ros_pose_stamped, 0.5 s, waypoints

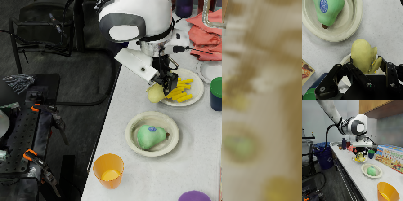R 589 -3 77, 6 2 -100, -65 76 -2, 62. Camera 528 -653 785, 4 64 -76, 100 -6 0
pose: {position: {x: 0.5886, y: -0.0029, z: 0.0768}, orientation: {x: -0.346, y: 0.938, z: 0.000, w: 0.030}}
gripper: {position: 0.0624}

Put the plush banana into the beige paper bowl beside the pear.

pose: {position: {x: 0.5935, y: -0.1457, z: 0.1037}, orientation: {x: -0.355, y: 0.934, z: 0.014, w: 0.040}}
gripper: {position: 0.0226}
